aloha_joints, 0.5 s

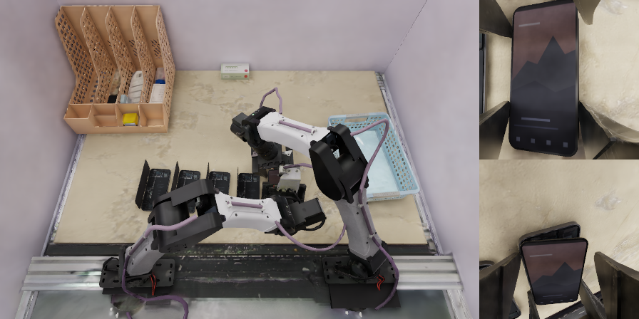R joints 41 129 100 -72 24 45, 300 -103 31, 12 -42 -90, -7 -91 41, 79. L joints -76 123 79 -24 -50 -62, 213 -100 19, 79 -5 -61, -6 -100 0, 70. Camera -111 33 859, 48 -1 -88, -2 -100 1
[-1.327, 2.145, 1.378, -0.418, -0.872, -1.081, 0.79, 0.707, 2.252, 1.747, -1.260, 0.412, 0.791, 0.90]

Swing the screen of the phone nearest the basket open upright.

[-1.327, 2.174, 1.368, -0.464, -0.802, -1.071, 0.32, 0.358, 1.830, 1.240, -0.702, -0.412, 0.401, 0.94]
